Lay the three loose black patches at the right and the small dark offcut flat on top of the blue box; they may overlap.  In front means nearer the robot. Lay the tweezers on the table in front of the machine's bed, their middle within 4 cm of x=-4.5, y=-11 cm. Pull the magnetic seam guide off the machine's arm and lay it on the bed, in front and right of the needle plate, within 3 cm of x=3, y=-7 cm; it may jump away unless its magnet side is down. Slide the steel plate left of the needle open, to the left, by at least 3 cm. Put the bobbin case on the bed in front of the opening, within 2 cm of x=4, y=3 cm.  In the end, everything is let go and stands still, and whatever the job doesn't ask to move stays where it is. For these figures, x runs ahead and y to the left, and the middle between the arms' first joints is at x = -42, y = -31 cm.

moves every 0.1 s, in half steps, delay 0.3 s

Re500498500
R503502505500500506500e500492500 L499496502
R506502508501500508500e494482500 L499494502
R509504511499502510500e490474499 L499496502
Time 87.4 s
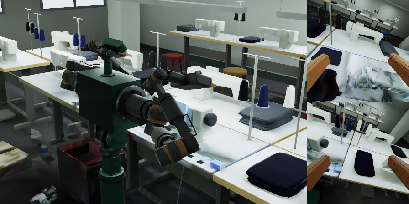C519 R557624643571537559570472434072e525647544 L455637854573534559568470433072e460664818

R514504514500504513500e489462501 L499496502
R517504517497506516500e485452503
R519506521496508517500e485442506
R523510525497508519500e487436510
R528512529496508520500e488430514
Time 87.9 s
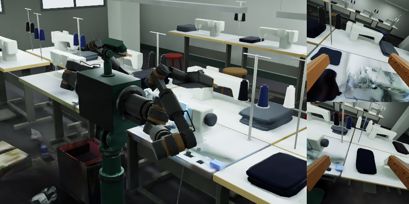C519 R559624645570543557570476432072e522640544 L456637854573534559568470433072e460664818

R531516531495510522500e492420522
R534520537494510523500e498412530
R538526542492510522500e505406538
R540532546489512522500e513404550
R541542550489512522500e522402561
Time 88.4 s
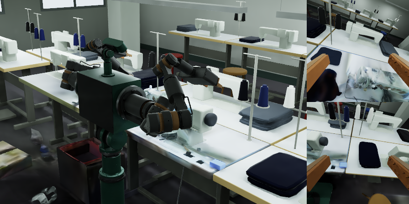C519 R565626652567554551567485428072e519624547 L456637854573534559568470433072e460664818

R542550556489510522500e530406570
R542560559486508522500e541410582
R542570562485508521500e551416592
R538582563485508521500e558426601
R533594564484506523500e565438609
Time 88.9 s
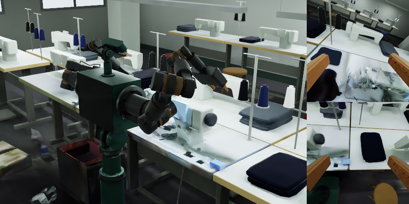C519 R576635666559572538562491422072e524597564 L456637854573534559568470433072e460664818

R527604564484504523500e573452616
R518614562484504523500e576468621
R509624557484502523500e577482622
R501630555485502521500e577498622
R492634550485500521500e577512622
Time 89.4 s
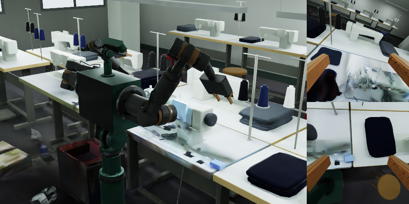C519 R585657684545586524559491420072e539580591 L456637854573534559568470433072e460664818

R480636543486498522500e573526616
R469636537486500522500e569538610
R461632530486500522500e563548605
R455626525489498522500e555554596
R452618517490498521500e549558585
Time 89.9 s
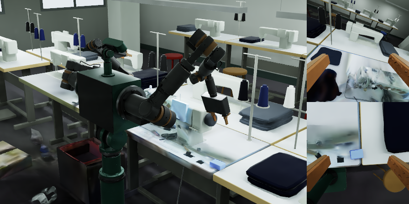C519 R583691698528595513561492421072e558581623 L456637854573534559568470433072e460664818

R448610512490498518500e542560577
R447600507490498518500e536560569
R449586504493498518500e529554556
R456570502494500513500e522548545
R463556498495500512500e516540534
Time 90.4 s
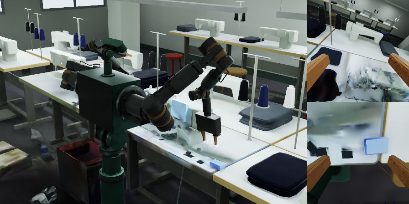C519 R572718704512599505563496423072e571593645 L456637854573534559568470433072e460664818

R473540498498500509500e512530523
R486522498e508518512
R495510496e505508504
R501504496
hold
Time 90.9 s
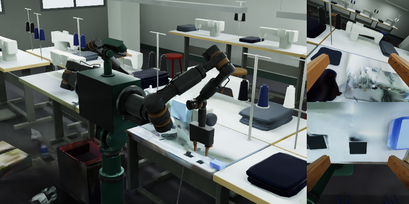C519 R561735705501600500565500424072e576605656 L456637854573534559568470433072e460664818

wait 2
R501522498e505516509
R500556500499500502500e511538530
R497564497499498502500e512544536
R497534495e506524518
R498508496
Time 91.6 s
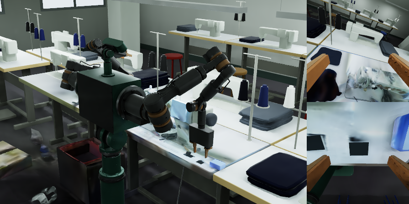C519 R560737705500600501565500424072e577606657 L456637854573534559568470433072e460664818

hold
hold
hold
R500502500500500500492
R500504500500500500492
R502506501
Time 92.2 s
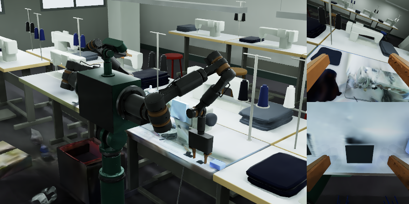C519 R560746705499600500566500425072e578612662 L456637854573534559568470433072e460664818

R503504500
R500504500500500500491
R500504500500500500491
R501504498
R503504500
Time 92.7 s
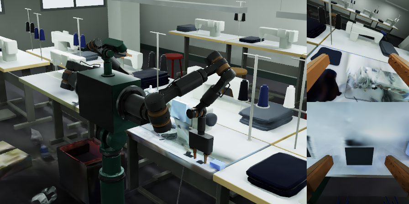C519 R560746705500600500565500424063e578612662 L456637854573534559568470433072e460664818

hold
R500502500
R500502500
R500504500
hold
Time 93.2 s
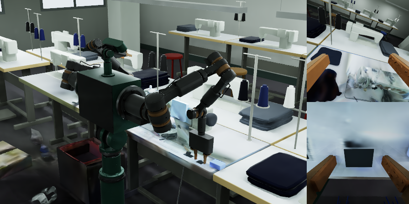C519 R560747705500600500565500424057e578613662 L456637854573534559568470433072e460664818

R500504500
hold
R500504500
hold
R498504499
hold
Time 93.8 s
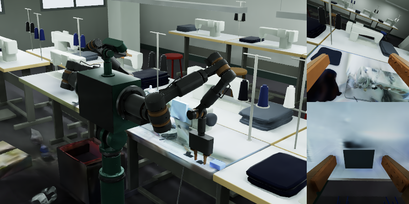C519 R560748705500600500565500424057e579613663 L456637854573534559568470433072e460664818

R500504500
hold
hold
hold
R500498500
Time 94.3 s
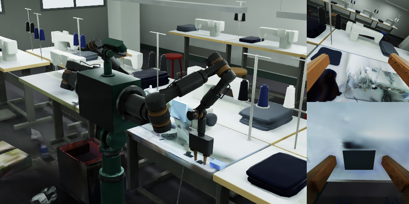C519 R560748705500600500565500424057e579614663 L456637854573534559568470433072e460664818

R500496500
hold
R500500500500500500471
R498500499500500500471
R500500500500500500479
R501500498500500500490
R500500500500500500491
R500500500500500500491
R517476489
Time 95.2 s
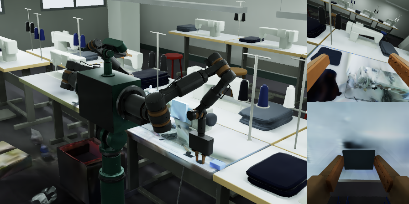C519 R560748705500600500565500424037e579614663 L456637854573534559568470433072e460664818

R536452478
R552446473
R557452470
R534474481
R510492498
hold
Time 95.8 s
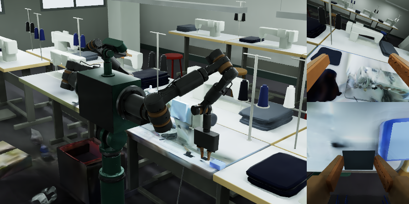C519 R568740700500600500566500425037e579608654 L456637854573534559568470433072e460664818

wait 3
R522506490e509508484
R562518466e523526454
R573520457e525530445
R537512474e512516471
R508504494
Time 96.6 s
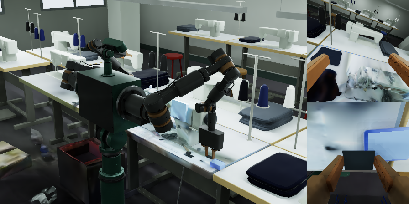C519 R574738698500600501566501425037e580607647 L456637854573534559568470433072e460664818

hold
hold
hold
R500500500500500500514
R500500500500500500511
R500500500500500500505
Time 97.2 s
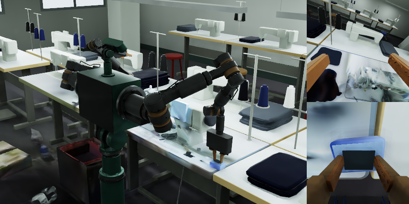C519 R582740692500600500565500424037e583611641 L456637854573534559568470433072e460664818

hold
hold
hold
hold
R474472515498488499500
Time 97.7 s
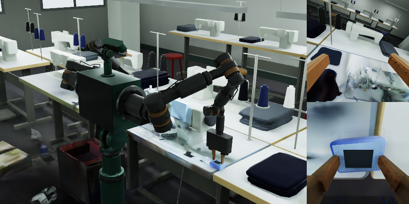C519 R582740692500600500565500424047e583611641 L456637854573534559568470433072e460664818

R448442527498478499500
R434436538498470499500
R431442541498468499500
R460466526501482498500
R491490508
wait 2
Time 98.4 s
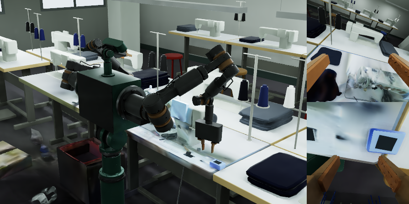C519 R568728700501600499579499439047e578603646 L456637854573534559568470433072e460664818

hold
R494510516498494499500e501508524
R475536558497480497500e501534577
R444568601495466496500e496564630
R408588622498460499500e483588651
R389584610500462503500e473590634
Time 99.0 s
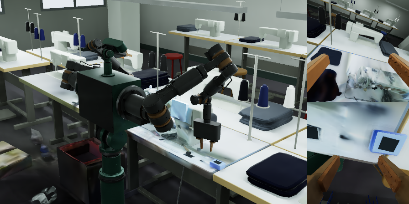C519 R566729703502600499582497443047e576604651 L456637854573534559568470433072e460664818

R411558572500476503500e476566587
R460524529500490503500e489528535
R492506504
hold
hold
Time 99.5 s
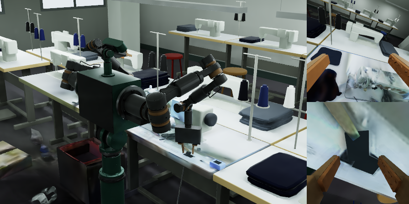C519 R545746728502600499595498468047e573621679 L456637854573534559568470433072e460664818

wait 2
R498502499
R498504496
R498502499
R500502500
hold
R500504500
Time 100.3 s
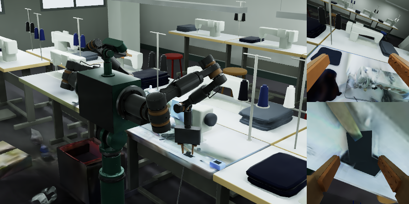C519 R545747728502600499595498469047e572622680 L456637854573534559568470433072e460664818

hold
R498502499
R498502499
R500504500
hold
R500502500
R500502500
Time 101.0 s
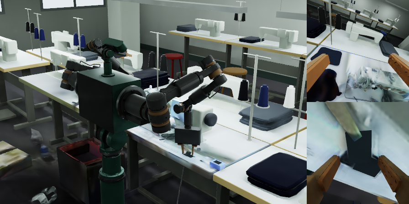C519 R546748727502600499595498469047e572622680 L456637854573534559568470433072e460664818

R500504500
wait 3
R500498500
R500496500
hold
R500500500500500500470
R498500499500500500470
R500500500500500500479
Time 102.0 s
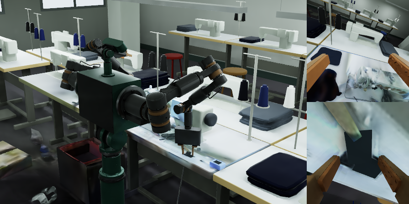C519 R546748727502600499595498469047e573623680 L456637854573534559568470433072e460664818

R500500500500500500490
R500500500500500500491
R500500500500500500491
R506472474
R513444451500502500490
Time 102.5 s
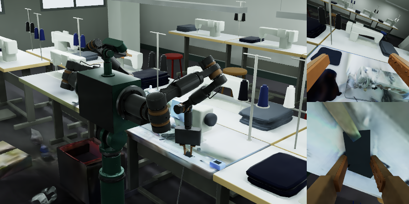C519 R546748727502600499595497469027e573621679 L456637854573534559568470433072e460664818

R533434436502504501490
R548434428502506501490
R553434424502506501490
R553434424
R532462456
R511490491
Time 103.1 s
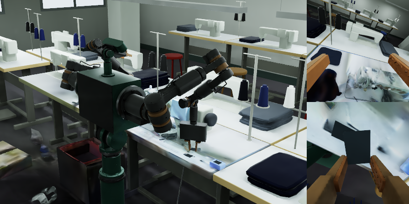C519 R552734713501600499594499466027e576611663 L456637854573534559568470433072e460664818

hold
hold
R524516484500516500490e505502488
R582550446500550503490e516510466
R624574408500572503490e521514447
R605560413498558499490e517512454
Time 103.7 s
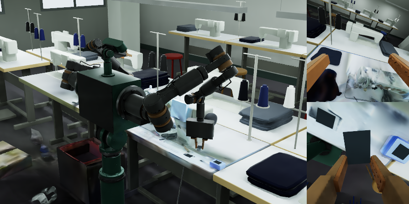C519 R559728704501600500593499463027e578605649 L456637854573534559568470433072e460664818

R547526456498524499490e508506481
R511506491
hold
hold
hold
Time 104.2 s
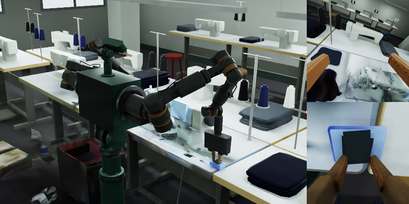C519 R579740690500600500571500430027e581607641 L456637854573534559568470433072e460664818

R500500500500500500514
R500500500500500500511
R500500500500500500505
hold
hold
hold
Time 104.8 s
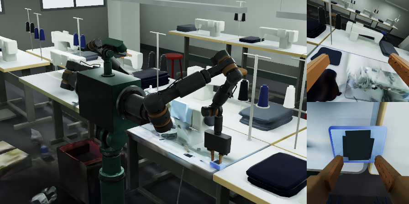C519 R579740690500600500571500430038e581607641 L456637854573534559568470433072e460664818

hold
R485468487500500500508
R469434474500500500508
R463420469501500498514
R459424465501500498511
R475456479501500498505
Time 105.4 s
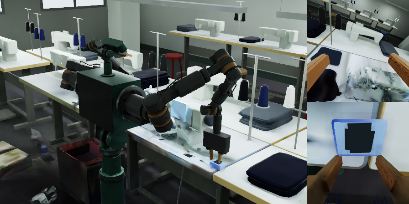C519 R577736688500600499571500430044e580604639 L456637854573534559568470433072e460664818

R495488496
hold
hold
hold
R499504510e501502514
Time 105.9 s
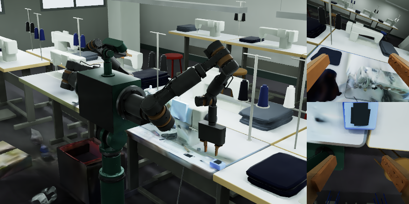C519 R570724682501600500572499430056e574595632 L456637854573534559568470433072e460664818

R499516538498502499500e503506555
R491532576497504495500e501514608
R471550606497502495500e495528650
R443566627e482544668
R415576629499500502500e472558667
R397576617502498504500e462564648
R400564591502498507500e462556614
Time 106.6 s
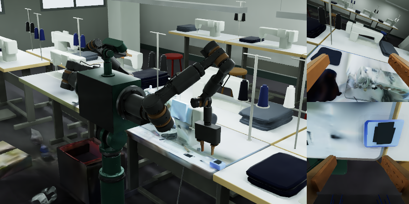C519 R567732700503600499569497428056e573599652 L456637854573534559568470433072e460664818

R431542551e473538569
R470516520e488516527
R495504503
hold
hold
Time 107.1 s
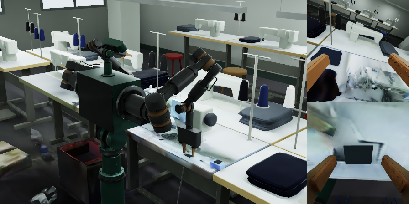C519 R546746723500600500569500428056e565611682 L456637854573534559568470433072e460664818

hold
R503500500
hold
R503502500
R504502498
R506502500
R504502501
hold
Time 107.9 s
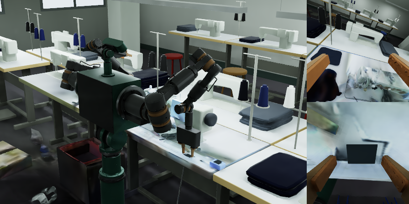C519 R545747724500600500569500428056e565612683 L456637854573534559568470433072e460664818

R500502500
R501504498
hold
R500502500
R500504500
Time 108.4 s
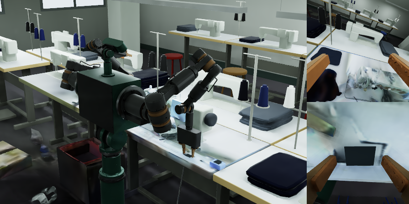C519 R546747724500600500569500428056e566613683 L456637854573534559568470433072e460664818

hold
R500502500
R500502500
R500504500
hold
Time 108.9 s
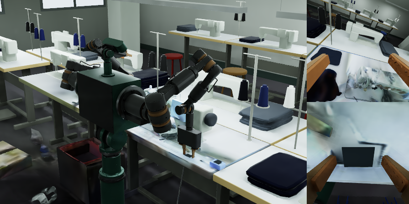C519 R546748723500600499569500428056e566613683 L456637854573534559568470433072e460664818

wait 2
R500498500
R500496500
hold
R500500500500500500471
R500500500500500500471
R500500500500500500479
R498500499500500500491
R500500500500500500491
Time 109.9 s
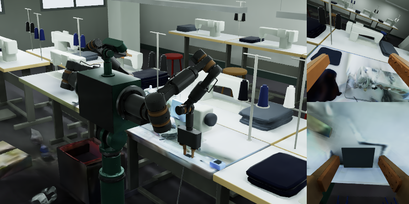C519 R546748723500600500570500428043e566613683 L456637854573534559568470433072e460664818

R500500500500500500491
R521472481
R539444463
R554436454
R558442450
R561444446
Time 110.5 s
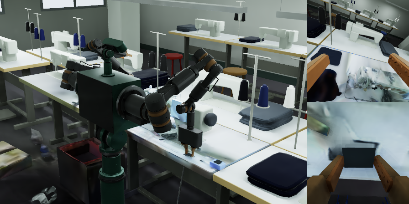C519 R549745721500600499570500428037e567611679 L456637854573534559568470433072e460664818

R561444446
R536466470
R509490492
hold
hold
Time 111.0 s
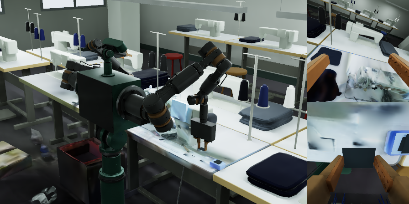C519 R564730708500600500569499428037e572600658 L456637854573534559568470433072e460664818

hold
R524512484e514510483
R575538445502502501490e540532443
R605560403e555548410
R583552408e542542423
R533524455e518520463
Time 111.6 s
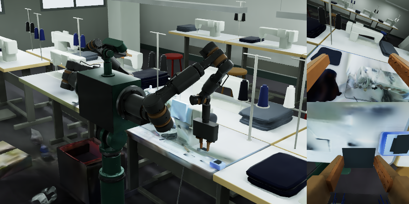C519 R568731705500600500570500428037e574601654 L456637854573534559568470433072e460664818

R505506491
hold
hold
hold
R500500500498500499514
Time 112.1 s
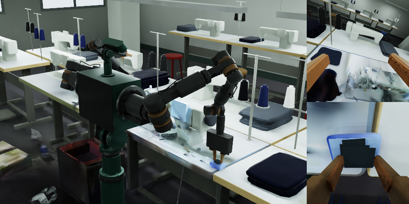C519 R582739691499600500568500427037e582608641 L456637854573534559568470433072e460664818

R500500500498500499511
R500500500500500500506
hold
hold
hold
hold
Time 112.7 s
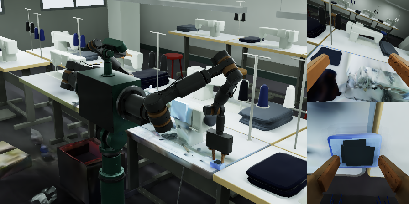C519 R582739691500600500569500427048e582608642 L456637854573534559568470433072e460664818

R500482500500500500478
R500466500498500499478
R502476501500500497487
R502494501
hold
hold
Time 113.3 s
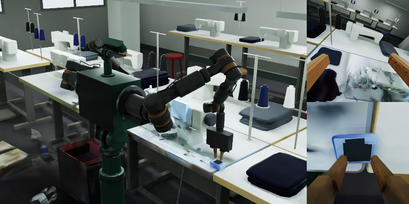C519 R582735691501600499568499427029e580606641 L456637854573534559568470433072e460664818

hold
R491498514e500502513
R466496553496500502500e495508553
R428496599490500502500e486516603
R379496631486500504500e471528643
R328498640485498508500e453540662
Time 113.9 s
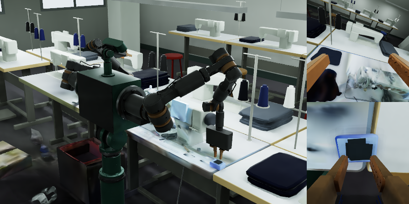C519 R581735692501600499568499427027e580605641 L456637854573534559568470433072e460664818

R285500628484496513500e435550665
R262496600483496514500e421556653
R269492567481496513500e418554629
R309490535484496513500e427546596
R379492513489496509500e452528554
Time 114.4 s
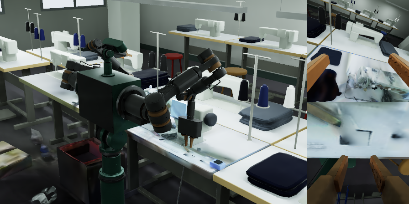C519 R539733725494599485568494427027e569614678 L456637854573534559568470433072e460664818

R455496504e480510520
R492500501
hold
hold
hold
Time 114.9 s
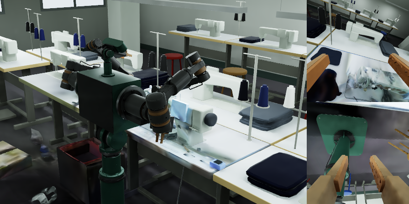C519 R505732732487596475571492430027e555623697 L456637854573534559568470433072e460664818

R500502516503504497500e496504505
R502510554508514494500e489522517
R501520598513526488500e480544530
R503526628517536486500e471562541
R500528636519542487500e464572543
R505528627517546486500e459572539
R506526607516544487500e458566535
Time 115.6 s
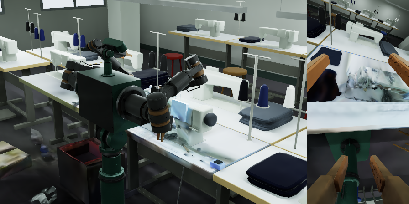C519 R507734743490598482562492422027e554627700 L456637854573534559568470433072e460664818

R507522579511536491500e465552526
R502514544504522495500e476534516
R499506517501508498500e491512505
hold
hold
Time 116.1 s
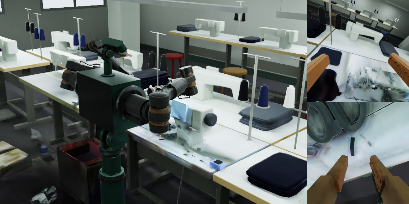C519 R510740774500600500525500403027e544644710 L456637854573534559568470433072e460664818

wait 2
R500510500500502500500e500506500
R499532504500506500500e495522503
R499538504e493526505
R497520500e496512502
R498504499
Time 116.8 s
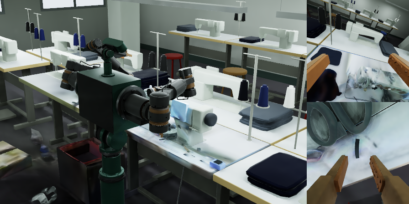C519 R509742776500600500522500402027e542646711 L456637854573534559568470433072e460664818

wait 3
R502502501
R500504500
R500506500
R500504500
R500504500
hold
